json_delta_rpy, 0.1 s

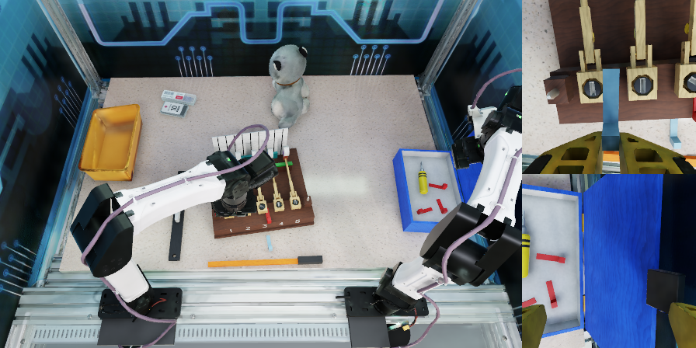R 286 -525 234, 30 -38 -88, -5 -92 38, 80. L 207 71 120, 17 5 -98, 6 -100 -4, 9. Camera -173 7 956, 50 0 -87, -1 -100 0

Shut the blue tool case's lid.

{"right": {"position": {"x": -1.1, "y": -1.0, "z": 1.4}, "rotation": {"roll": -0.3, "pitch": -0.2, "yaw": 0.1}}, "left": {"position": {"x": 4.9, "y": 7.4, "z": 1.2}, "grip": 0.00}}
